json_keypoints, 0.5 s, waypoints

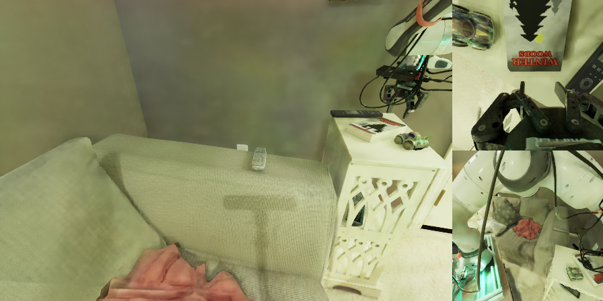R 561 -480 53, -1 0 -100, 97 -26 0, 61. Camera 288 502 391, 71 -48 -51, -58 -81 -5
{"arm": {"points": [561.4, -479.5, 172.7, 521.6, -469.3, 52.8, 600.1, -490.6, 52.5]}}

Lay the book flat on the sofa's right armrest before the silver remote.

{"arm": {"points": [560.1, -476.1, 137.1, 519.9, -465.9, 17.3, 599.2, -487.3, 17.0]}}
